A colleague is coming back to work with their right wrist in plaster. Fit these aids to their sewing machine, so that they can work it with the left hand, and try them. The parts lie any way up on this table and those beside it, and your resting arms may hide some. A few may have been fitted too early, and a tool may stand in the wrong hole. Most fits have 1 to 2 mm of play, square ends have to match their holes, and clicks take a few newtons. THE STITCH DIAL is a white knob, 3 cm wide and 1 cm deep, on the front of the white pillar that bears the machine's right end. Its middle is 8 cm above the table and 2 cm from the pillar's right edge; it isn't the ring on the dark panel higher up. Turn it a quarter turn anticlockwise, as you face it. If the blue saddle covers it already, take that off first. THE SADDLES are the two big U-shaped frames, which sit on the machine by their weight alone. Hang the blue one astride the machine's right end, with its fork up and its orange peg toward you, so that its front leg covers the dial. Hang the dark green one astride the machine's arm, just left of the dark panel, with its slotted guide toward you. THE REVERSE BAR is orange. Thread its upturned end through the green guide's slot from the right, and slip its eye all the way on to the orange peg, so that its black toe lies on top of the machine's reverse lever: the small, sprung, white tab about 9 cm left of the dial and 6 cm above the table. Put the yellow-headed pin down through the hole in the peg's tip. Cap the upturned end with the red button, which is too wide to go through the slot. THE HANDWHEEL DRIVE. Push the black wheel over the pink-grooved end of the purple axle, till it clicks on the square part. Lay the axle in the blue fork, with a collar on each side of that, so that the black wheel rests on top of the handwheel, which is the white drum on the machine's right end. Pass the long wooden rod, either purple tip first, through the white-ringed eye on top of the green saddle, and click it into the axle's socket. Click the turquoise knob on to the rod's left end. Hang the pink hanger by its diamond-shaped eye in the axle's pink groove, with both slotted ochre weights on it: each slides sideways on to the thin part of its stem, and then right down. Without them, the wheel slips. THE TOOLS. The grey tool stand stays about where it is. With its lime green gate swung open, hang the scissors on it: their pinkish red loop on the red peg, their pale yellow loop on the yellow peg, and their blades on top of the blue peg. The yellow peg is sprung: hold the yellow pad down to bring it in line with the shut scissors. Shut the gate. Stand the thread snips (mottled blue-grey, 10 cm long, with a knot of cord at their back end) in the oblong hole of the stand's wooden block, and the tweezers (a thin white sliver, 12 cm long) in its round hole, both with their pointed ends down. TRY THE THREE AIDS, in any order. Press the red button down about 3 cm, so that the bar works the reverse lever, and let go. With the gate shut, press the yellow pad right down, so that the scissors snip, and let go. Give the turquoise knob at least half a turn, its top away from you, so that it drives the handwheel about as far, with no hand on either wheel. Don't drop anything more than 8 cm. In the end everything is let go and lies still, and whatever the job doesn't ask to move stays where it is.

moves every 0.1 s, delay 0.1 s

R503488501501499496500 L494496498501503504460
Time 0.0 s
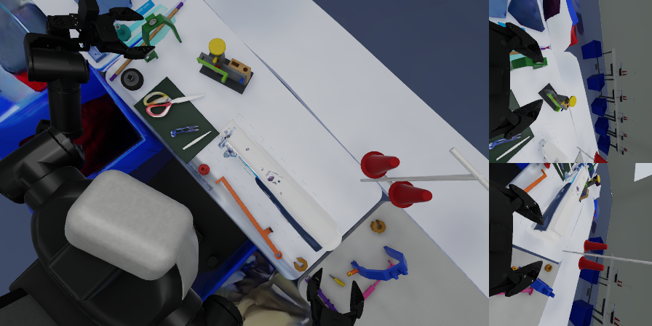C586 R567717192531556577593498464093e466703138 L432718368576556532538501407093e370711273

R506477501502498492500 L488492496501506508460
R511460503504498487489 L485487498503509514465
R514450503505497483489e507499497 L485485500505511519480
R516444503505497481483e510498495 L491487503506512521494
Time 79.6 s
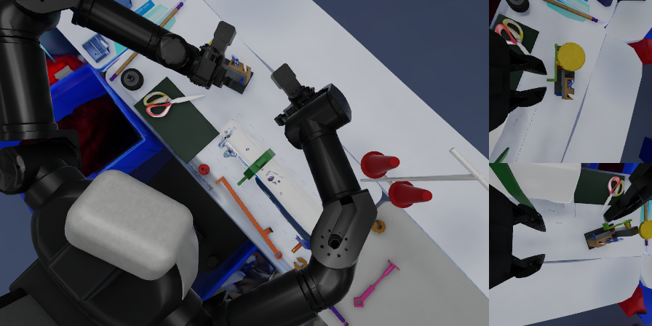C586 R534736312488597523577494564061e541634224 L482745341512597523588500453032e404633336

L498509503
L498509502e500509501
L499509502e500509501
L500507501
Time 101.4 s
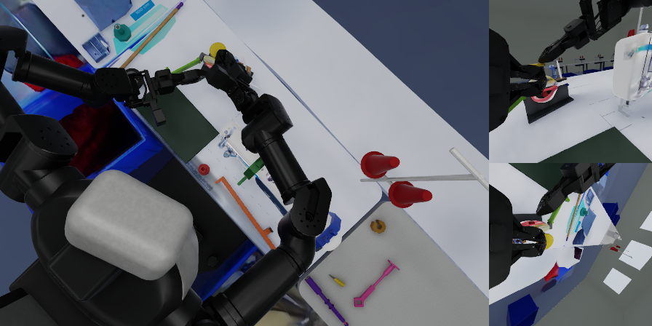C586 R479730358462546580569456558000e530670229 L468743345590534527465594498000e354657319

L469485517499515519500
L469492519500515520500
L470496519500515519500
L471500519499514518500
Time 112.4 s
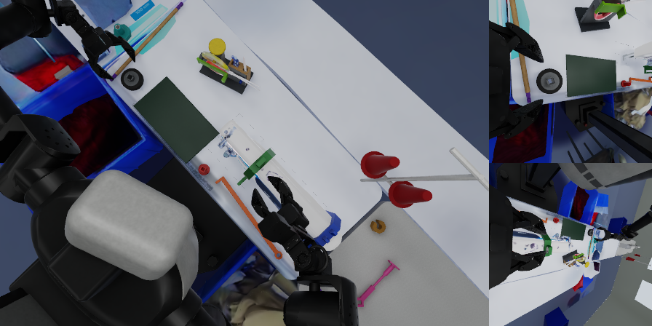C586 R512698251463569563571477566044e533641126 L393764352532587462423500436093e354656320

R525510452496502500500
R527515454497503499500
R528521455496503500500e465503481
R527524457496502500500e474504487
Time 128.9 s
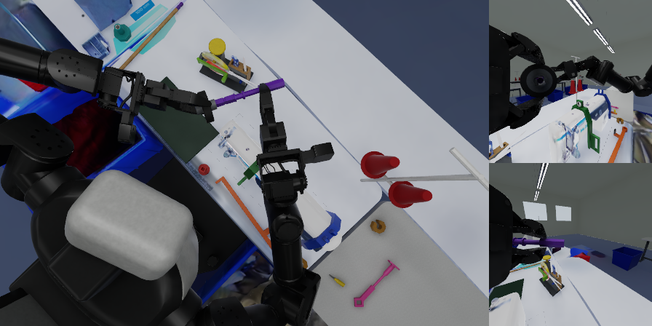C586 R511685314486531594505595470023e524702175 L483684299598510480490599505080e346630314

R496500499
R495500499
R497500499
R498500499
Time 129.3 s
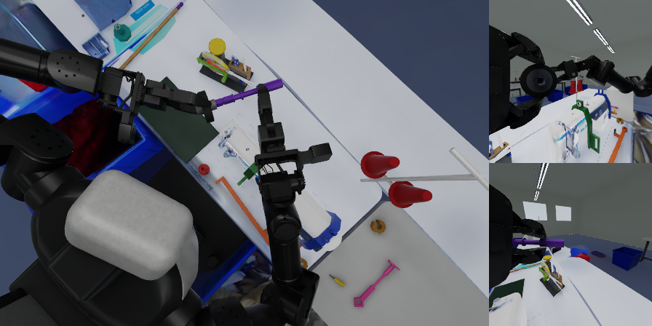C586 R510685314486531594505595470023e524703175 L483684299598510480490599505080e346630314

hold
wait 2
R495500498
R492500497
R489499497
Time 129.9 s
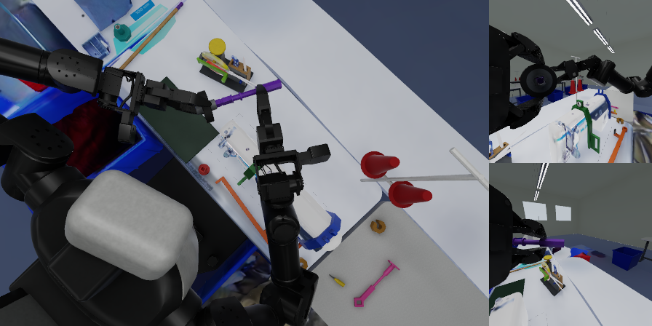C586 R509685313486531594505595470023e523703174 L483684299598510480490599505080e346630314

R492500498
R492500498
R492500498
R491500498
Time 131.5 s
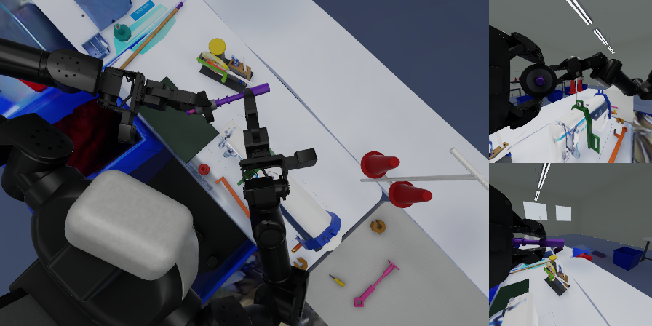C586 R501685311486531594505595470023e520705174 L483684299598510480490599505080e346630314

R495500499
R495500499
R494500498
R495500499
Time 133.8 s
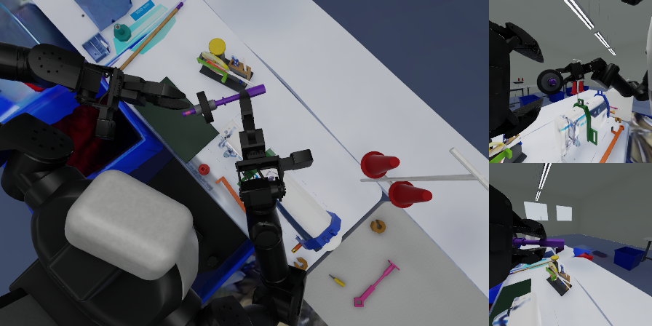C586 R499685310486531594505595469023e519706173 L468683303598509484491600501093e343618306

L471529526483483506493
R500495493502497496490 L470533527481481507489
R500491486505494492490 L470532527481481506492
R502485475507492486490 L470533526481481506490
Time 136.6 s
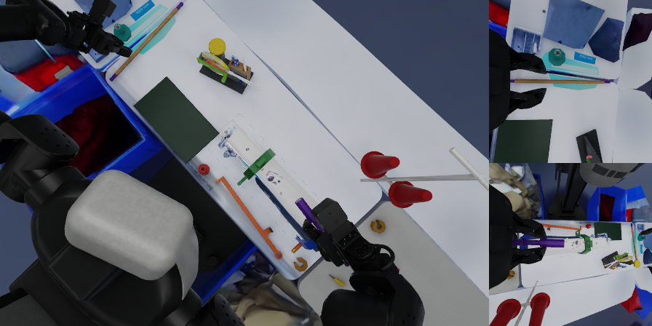C586 R544694231480596522577501563023e536612138 L395761375523594526575500434037e349632316

R515532490494496495490 L499505500
R508527495497498497490 L498501500
R503522497e507511503 L499501499
R501512499e505509500
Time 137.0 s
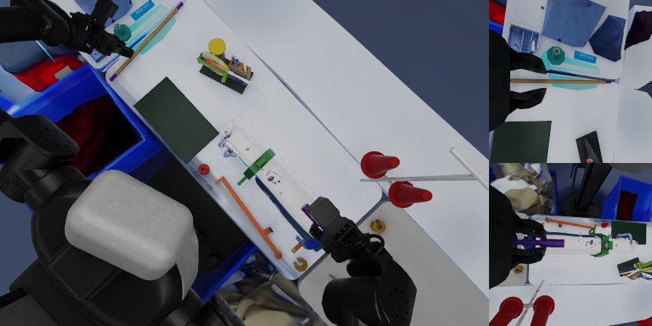C586 R549705227487598514573500568023e538611143 L395763376523594526575500434037e349634317

R499504501 L499501499
hold
hold
hold
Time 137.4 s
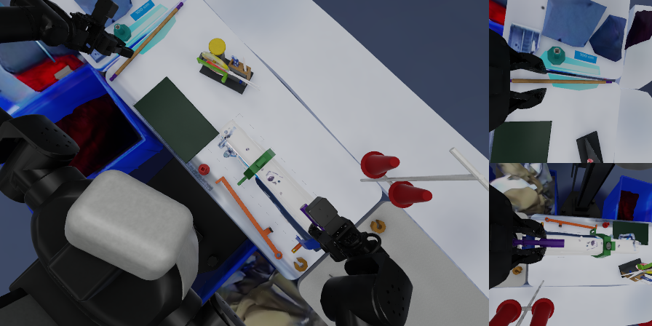C586 R549707227486598514573501568023e539613143 L395763376523594526575500434037e349635317

hold
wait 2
R501504500498501503490 L502505502500500502493
R501507500495501505490 L505511503499500504493
R502506499496500504490 L507509503499500503495
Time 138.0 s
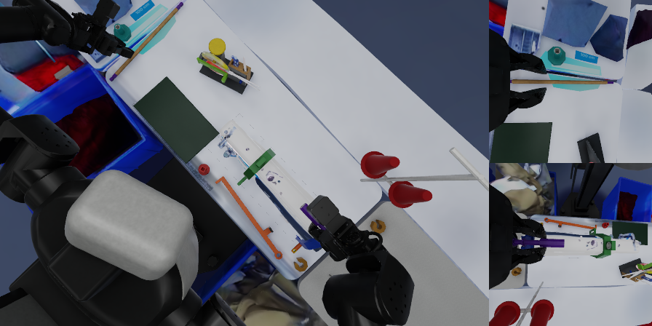C586 R549708227484598512574504568023e540612144 L395765376520595525575502434034e350636318

R501506499497499504490 L507508505500499502500
R500508499496500504490 L506509507501499503500
R501506499497501502490 L506506504
R500506500497500502490 L506505504
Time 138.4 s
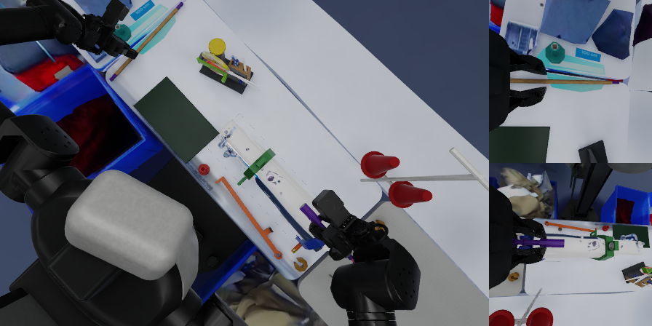C586 R549711227479597507573511567023e542611150 L397769377516596525575505434031e351643319

R500507500497500504490 L503508506
R500509500497500504490 L503511504
R501510499497500503490 L504510504
R500509500 L503509504
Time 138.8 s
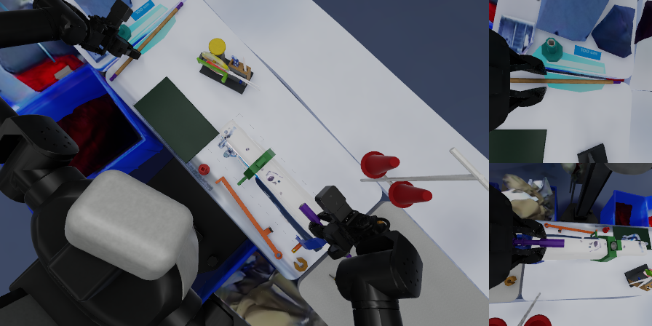C586 R549714227474597503572517567023e544611154 L398773378516596525575505434031e352647320

R500509499 L503509504
R500505500 L502505503500500500469
R501502500 L502501502500500500469
L501499502501500500478
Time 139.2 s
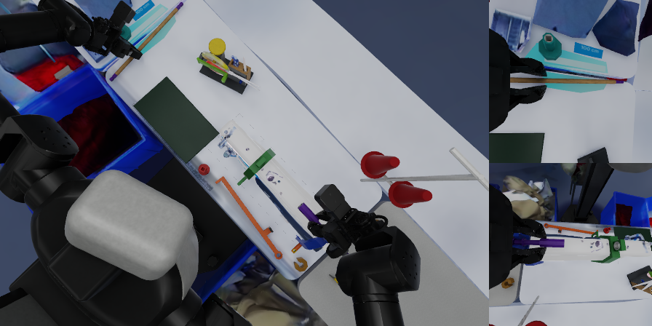C586 R549716227473596502572518567023e545611156 L398776379516596525575505434018e353650320

L501499501501500500488
L501499501500500500488
L500500500500500500488
L501494501
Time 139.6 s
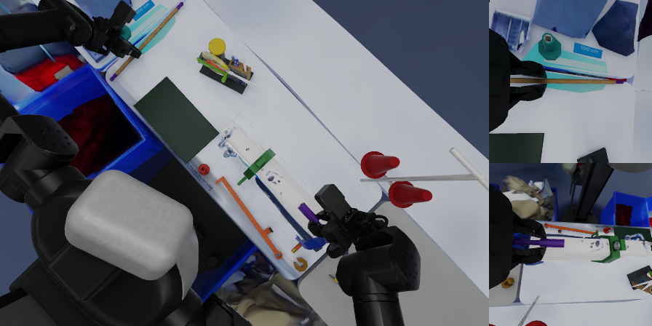C586 R549717227473596502572518567023e545611156 L398776379515596525575505434014e353650320

L501490500
L499489501
L500492501
L501492501
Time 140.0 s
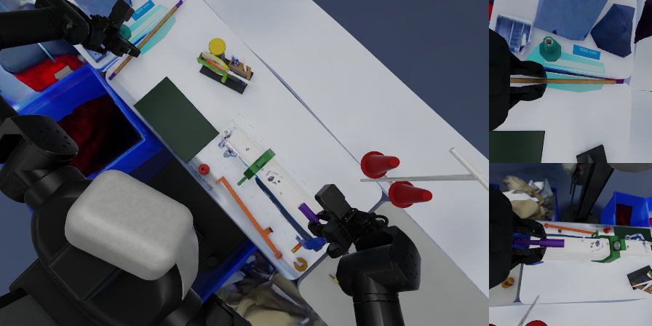C586 R549717227473596502572518567023e545611156 L398773379516596525575505434014e353648320

L501491501
L501491501
L501492501
L501493501
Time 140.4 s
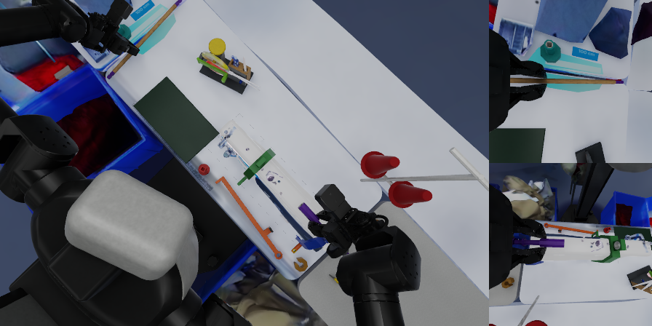C586 R549717227473596502572518567023e545611156 L398770379516596525575505434014e352646320

L501493501
L501493501
L501494501
L501494501
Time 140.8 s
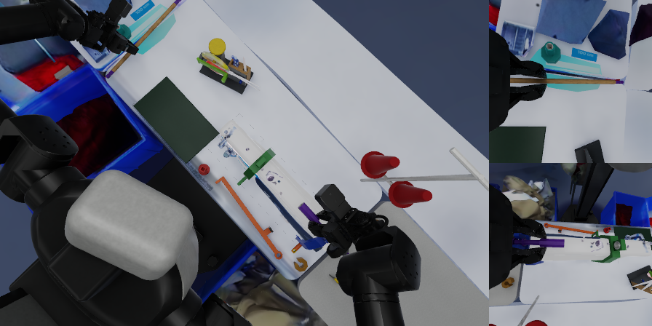C586 R549717227473596502572518567023e545611156 L398768379516596525575505434014e352644320

L501495500
L501495501
L501495501
L501495501
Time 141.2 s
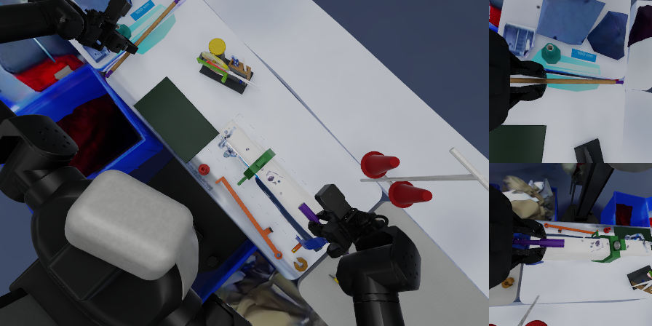C586 R549717227474596502572518567023e545611156 L398766379516596525575505434014e352643320

L500495501
L500495501
L501495501
L502495500
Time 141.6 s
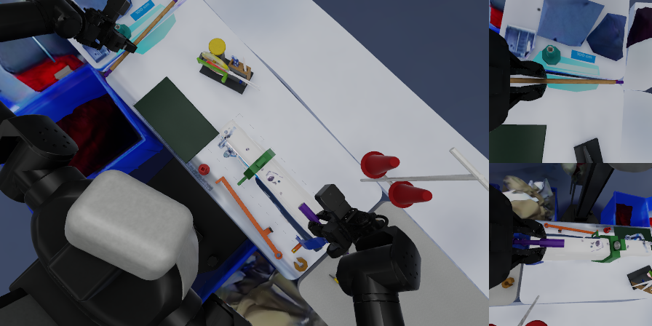C586 R549717227474596502572518567023e545611156 L398765379515596525575505434014e351642319

L502495500
L501495501
L501497501
L501498501
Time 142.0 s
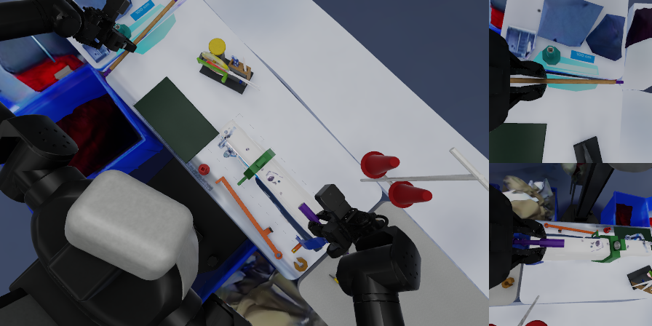C586 R549717227474596502572518567023e545611156 L398764379516596525575505434014e351640319

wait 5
L498494502504500497490
L496488505508500493490
L488483504513500489490
L485480503516500486490
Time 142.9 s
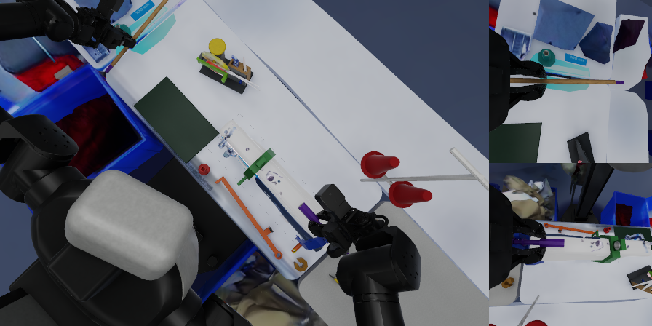C586 R549717227474596502572518567023e545611156 L400758383525590535575505434014e349635317

L480479500516500486490
L481479501517499486490
L482478503518499485490
L484478503517500484490
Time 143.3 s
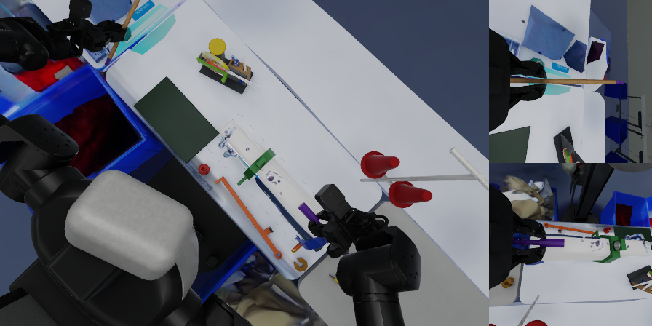C586 R549717227474596502572518567023e545611156 L396746387544569558577505436014e346628312

L484479504517499484490
L485479505518499484490
L487480504518500484490
L487480506518500485490
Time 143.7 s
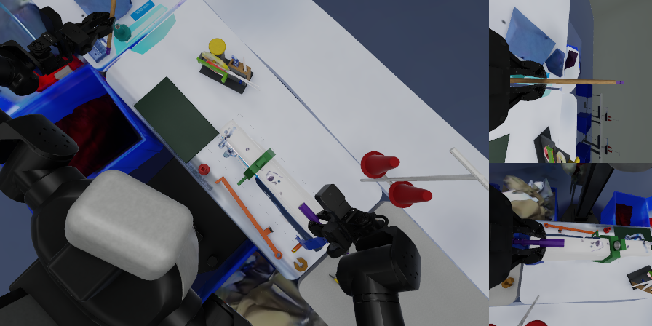C586 R549717227474596502572518567023e545611156 L391733391557536574578503438014e345638313

L489479506518500485490
L491478505519501484490
L493481503518501485490
L493480504517500485490
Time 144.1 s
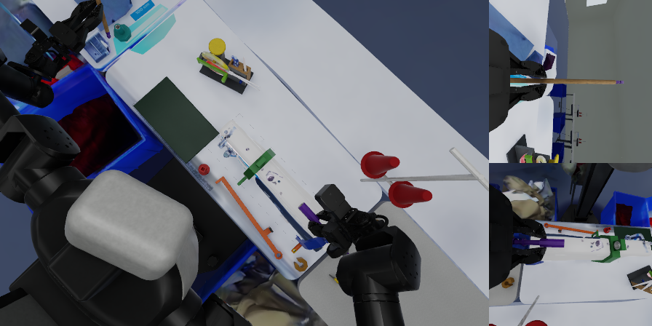C586 R549717227474596502572518567023e545611156 L388723394562503578578501438014e348657314

L485474508519498485490e488550464
L475472509519496485490e491553461
L470485508516495489490e496551462
L472498507511494493490e504547468
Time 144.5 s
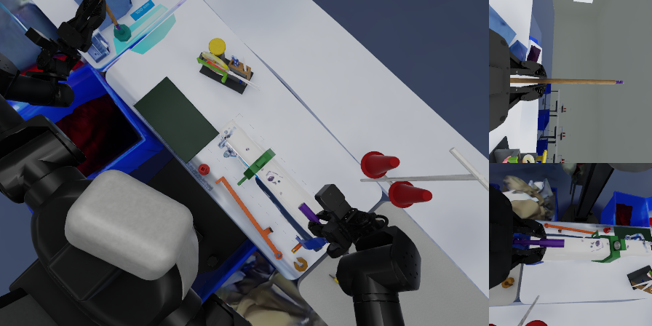C586 R549717227474596502572518567023e545611156 L390717396563479575576499435014e348672307

L484512504504495497490
L496516501
L499510500
L499503500
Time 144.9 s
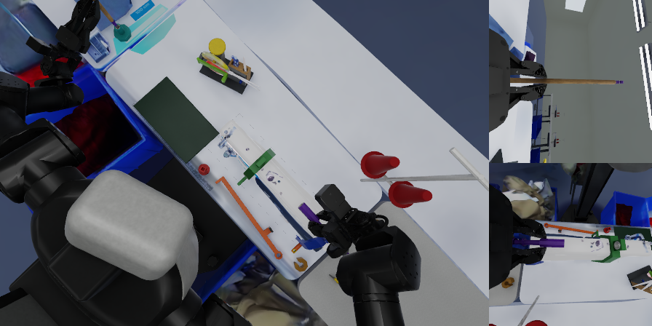C586 R549717227474596502572518567023e545611156 L384721397559472576579500439014e350685299

hold
hold
hold
L500503499
L500505499
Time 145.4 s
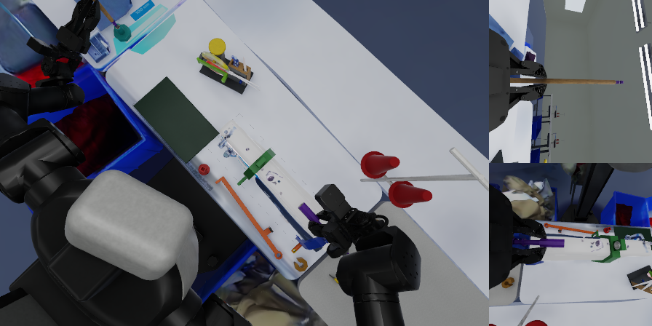C586 R549717227474596502572518567023e545611156 L384721397559472576579500439014e351686298

L500505499
L500504500
L500504500e505510493
L500504500e504510493
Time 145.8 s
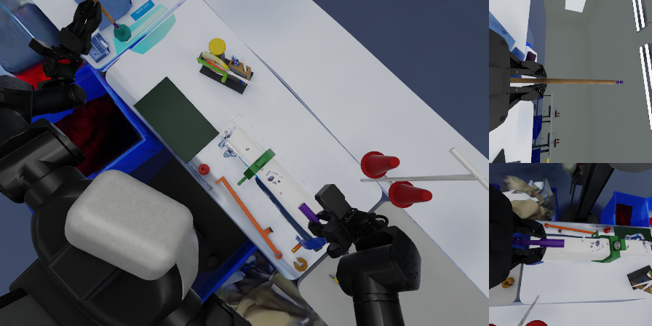C586 R549717227474596502572518567023e545611156 L385723397559472576579500438014e352688298

L494504501
L498505500
L500503500
L500504500
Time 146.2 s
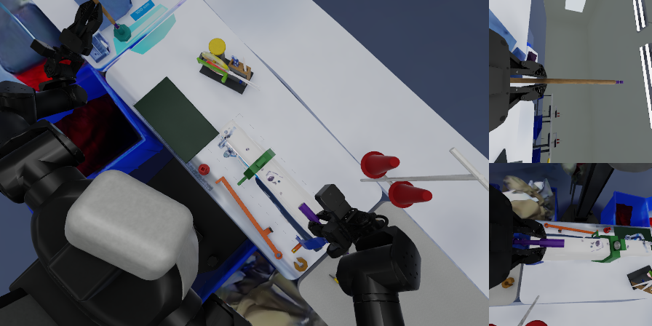C586 R549717227474596502572518567023e545611156 L384725397559472576579500439014e353690296

L499505499
L499504500
L499502500e504506496
Le503505496
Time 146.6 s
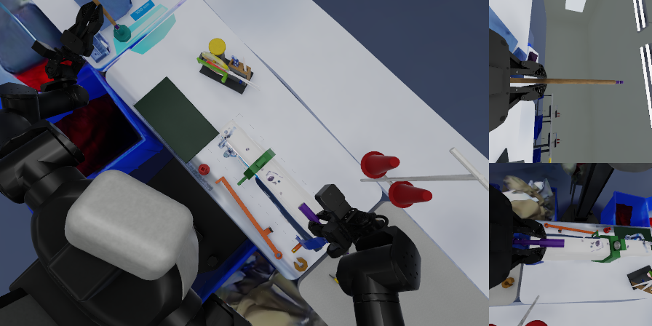C586 R549717227474596502572518567023e545611156 L384726397559472576579500438014e354692295

L496500500
L498501499
hold
hold
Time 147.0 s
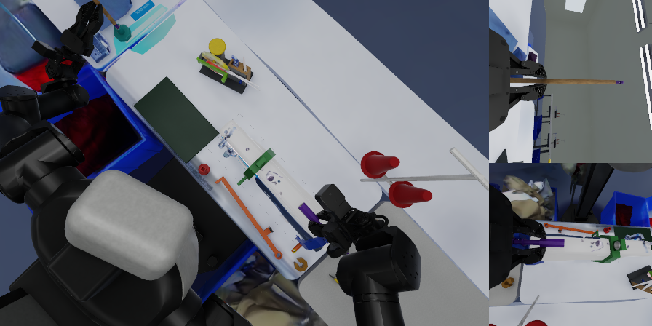C586 R549717227474596502572518567023e545611156 L384726397558471576579500439014e354693294

hold
hold
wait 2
L500502501
L500504501
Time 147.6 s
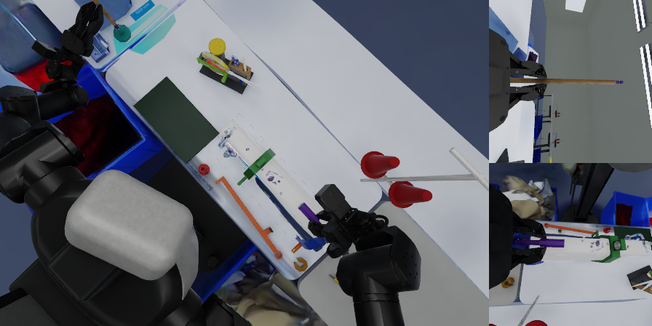C586 R549717227474596502572518567023e545611156 L384727397559472576579500439014e355693294

L500505501
L500504501
L500504502
L500504502
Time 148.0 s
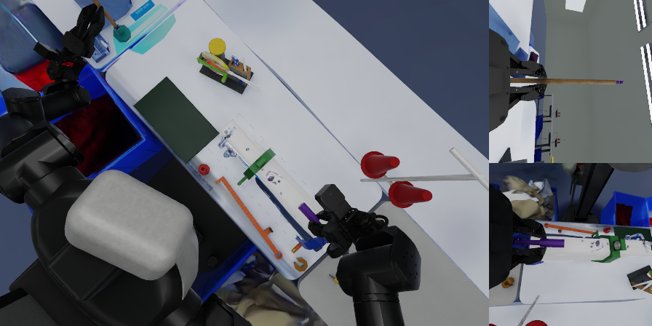C586 R549717227474596502572518567023e545611156 L384729396559472576579500439014e357695294

L499504502
L500504501
L500504501e509508497
L500505501e510509498
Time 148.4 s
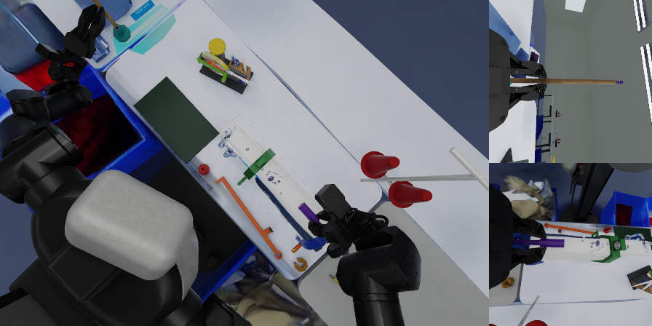C586 R549717227474596502572518567023e545611156 L384730396559472576579500438014e359697294

L497503502
L499503502
L500504501
L500503501
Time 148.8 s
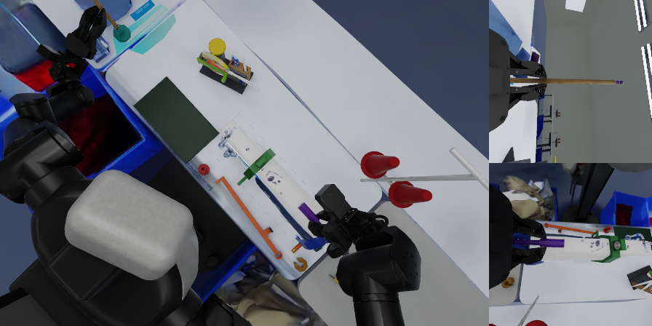C586 R549717227474596502572518567023e545611156 L384732396559472576579500439014e361699293

hold
hold
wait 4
L500501500
L500502500
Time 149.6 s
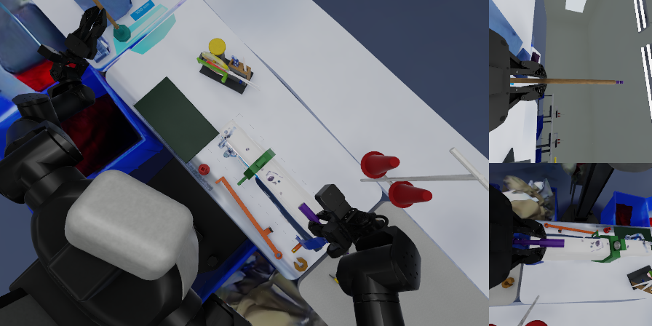C586 R549717227474596502572518567023e545611156 L384732397559472576579500439014e363700293

hold
hold
L500496500
L500490500
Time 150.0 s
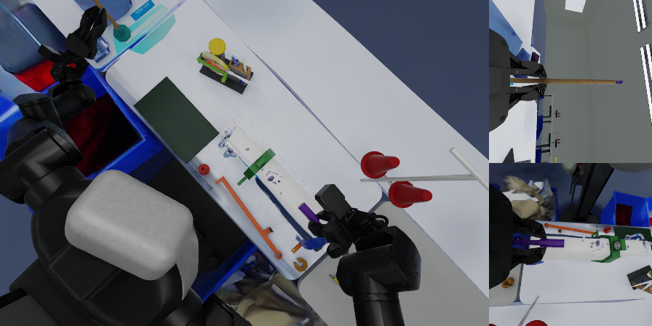C586 R549717227474596502572518567023e545611156 L384732397558471576579500439014e363699293

L501486498
L501485498
L502487498
L502487498
